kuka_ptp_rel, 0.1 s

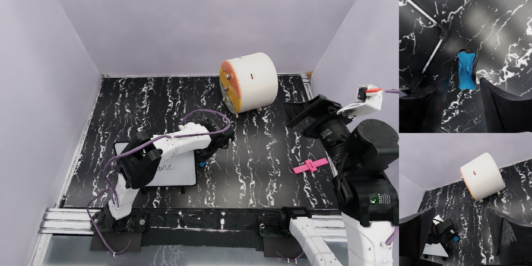R joints 4 41 71 -36 -5 29, 236 -250 419, 98 16 -10, 10 -88 -46, 87. L joints -55 122 96 -72 -27 -99, 254 24 48, 30 36 -88, 68 -73 -7, 54. Camera -101 -6 865, 50 3 -87, 3 -100 -2

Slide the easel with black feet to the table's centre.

L: PTP_REL {A1 0.01, A2 0.03, A3 -0.06, A4 0.06, A5 -0.06, A6 -0.03}
L: GRIP(54.0)
